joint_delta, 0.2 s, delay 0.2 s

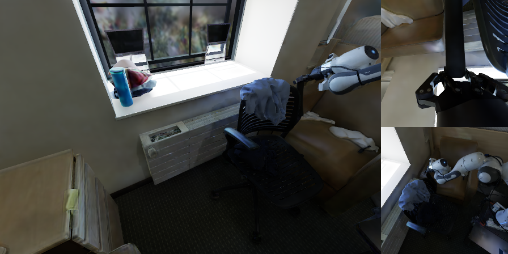R joints -7 62 9 -74 -18 181 5, 898 18 80, 71 6 -70, -10 99 -2, 53. Camera 117 871 488, 74 -15 -65, -18 -98 1

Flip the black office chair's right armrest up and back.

R495563523590506442481461
